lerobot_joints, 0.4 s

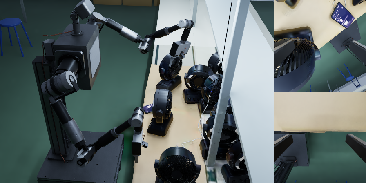R joints 119 -74 -84 -105 16 137 -3, 383 -417 87, -3 1 -100, 2 -100 -1, 82. L joints -150 -88 121 -71 -52 131 -7, 566 275 270, -27 -10 -96, -59 -77 25, 82. Camera 501 -1561 1284, -8 82 -56, 99 10 0
{"right_j1.pos": 119.0, "right_j2.pos": -74.2, "right_j3.pos": -83.5, "right_j4.pos": -105.1, "right_j5.pos": 15.9, "right_j6.pos": 137.0, "right_j7.pos": -3.0, "right_grip.pos": 100, "left_j1.pos": -150.2, "left_j2.pos": -87.8, "left_j3.pos": 121.5, "left_j4.pos": -71.1, "left_j5.pos": -51.7, "left_j6.pos": 130.7, "left_j7.pos": -7.0, "left_grip.pos": 100}

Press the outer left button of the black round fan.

{"right_j1.pos": 116.1, "right_j2.pos": -78.9, "right_j3.pos": -88.5, "right_j4.pos": -107.5, "right_j5.pos": 11.0, "right_j6.pos": 131.8, "right_j7.pos": 2.1, "right_grip.pos": 100, "left_j1.pos": -149.8, "left_j2.pos": -87.7, "left_j3.pos": 121.4, "left_j4.pos": -71.4, "left_j5.pos": -51.6, "left_j6.pos": 130.6, "left_j7.pos": -7.0, "left_grip.pos": 100}
